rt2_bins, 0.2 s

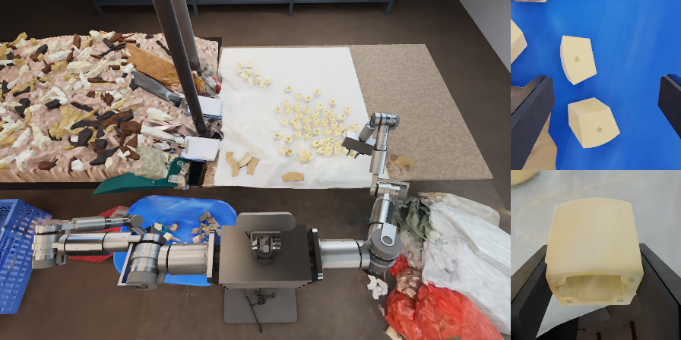R 554 -499 351, 2 0 -100, -43 -90 -1, 34. L 114 506 103, -36 -41 -84, -87 -19 46, 52. Camera -151 29 1518, 47 -1 -88, -2 -100 0

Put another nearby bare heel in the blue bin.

0 134 157 128 139 125 155 184 128 128 128 128 128 128 90
